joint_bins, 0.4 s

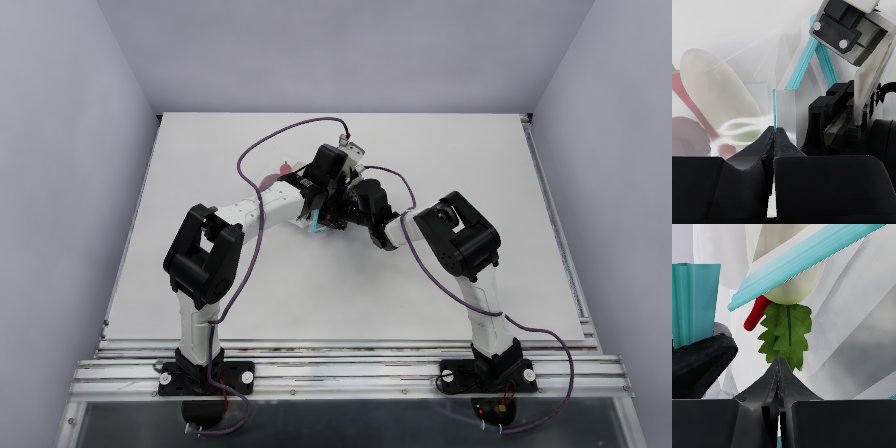R joints 34 128 65 43 -24 64, 394 86 46, 47 82 -33, 10 -42 -90, 0. L joints -36 112 81 -16 -16 7, 432 52 100, 69 -17 -70, -49 -83 -28, 1. Camera -170 29 967, 50 -1 -86, -1 -100 0

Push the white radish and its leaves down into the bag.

133 131 131 130 136 131 0 128 128 128 128 128 128 0
